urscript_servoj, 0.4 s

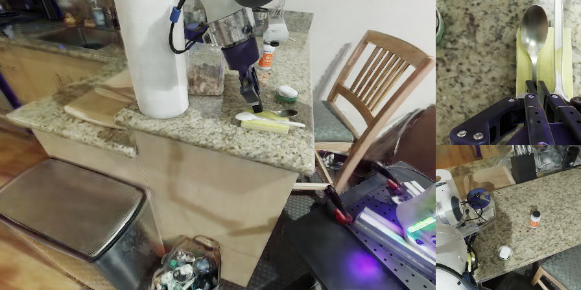R joints 24 12 17 -111 -7 98 -8, 384 297 38, -26 -33 -91, -78 63 -1, 7. Camera 25 613 313, 65 -38 -66, -46 -88 5
servoj([0.4267, 0.2161, 0.2915, -1.9306, -0.1293, 1.7123, -0.1446])
rq_move(235)

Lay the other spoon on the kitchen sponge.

servoj([0.4355, 0.2291, 0.2802, -1.9100, -0.1288, 1.7050, -0.1502])
rq_move(255)
